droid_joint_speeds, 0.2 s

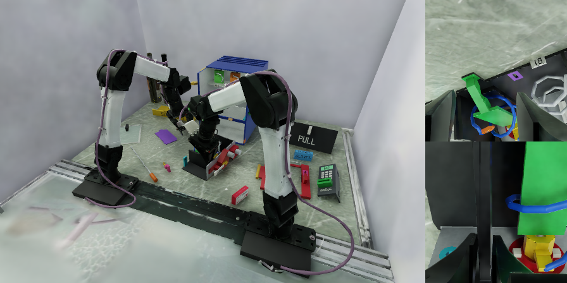R joints 57 106 73 -43 -5 -18, 191 -4 59, 7 25 -97, 97 -25 1, 8. L joints -15 112 83 -58 12 -61, 332 156 75, 0 -24 -97, 73 -66 16, 44. Camera -447 -266 627, 77 29 -58, 35 -94 0

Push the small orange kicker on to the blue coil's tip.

[0.00, 0.00, 0.00, 0.00, 0.00, 0.00, 1.00, 0.07, 0.16, 0.30, -0.02, -0.24, 0.69, 0.49]
